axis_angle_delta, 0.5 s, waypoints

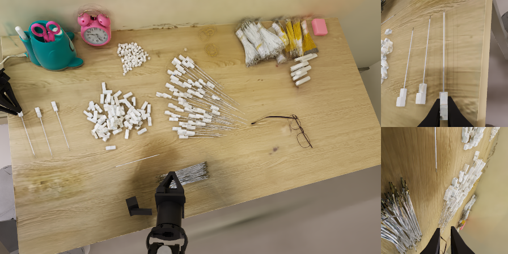R 542 -208 68, 67 54 -51, 20 52 83, 11. L 350 190 19, 18 -80 -57, -77 25 -59, 8. Camera 407 -173 776, 35 5 -94, 72 -65 24

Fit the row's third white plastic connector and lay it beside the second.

right position: 0.0 0.0 0.0; rotation: 0.01 -0.97 -0.23 0.1; gripper: 1.4
left position: 0.0 -0.1 -0.3; rotation: 0.81 0.03 0.59 0.2; gripper: 2.2
